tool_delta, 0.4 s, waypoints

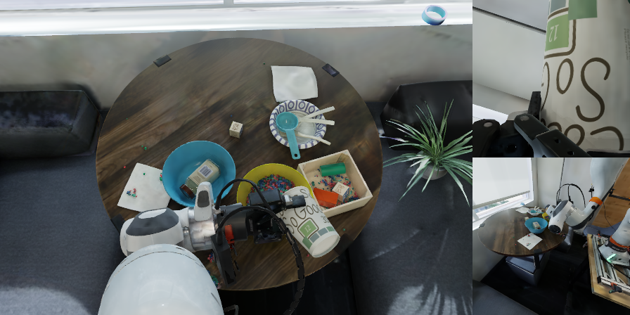R 127 637 207, 99 -6 13, 9 96 -28, 78. Camera 796, 0 89 46, 100 0 0

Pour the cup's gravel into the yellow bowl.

R468481486513498477499
